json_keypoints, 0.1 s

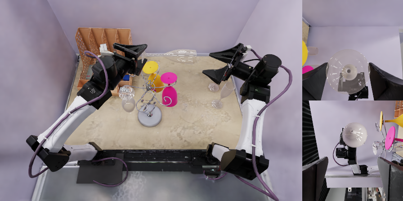R 279 -216 457, 58 81 -1, -3 2 -100, 88. L 323 45 464, 89 -45 -4, 1 -6 100, 70. Camera -161 11 951, 49 0 -87, 0 -100 0
{"right": {"points": [209.2, -313.7, 457.4, 280.7, -217.0, 510.9, 277.2, -215.2, 402.6]}, "left": {"points": [216.5, 99.6, 468.7, 324.0, 42.8, 509.0, 322.8, 47.8, 419.6]}}

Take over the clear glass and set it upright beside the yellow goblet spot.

{"right": {"points": [211.9, -300.7, 471.8, 283.5, -203.8, 525.2, 280.6, -202.8, 416.4]}, "left": {"points": [225.3, 101.4, 470.8, 333.5, 48.4, 492.6, 332.8, 49.3, 444.0]}}
